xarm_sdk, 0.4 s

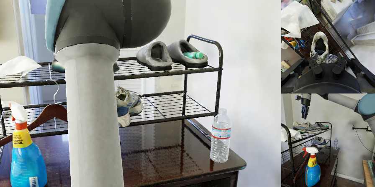R 745 123 452, 19 3 -98, 80 -58 14, 75. Camera -365 162 588, 92 -21 -32, -22 -98 0
arm.set_servo_cartesian([744.5, 123.2, 451.7, 171.8, -7.8, 55.0])
arm.set_gripper_position(751)

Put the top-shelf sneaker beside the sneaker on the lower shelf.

arm.set_servo_cartesian([753.7, 131.1, 418.3, 172.3, -2.8, 53.5])
arm.set_gripper_position(420)
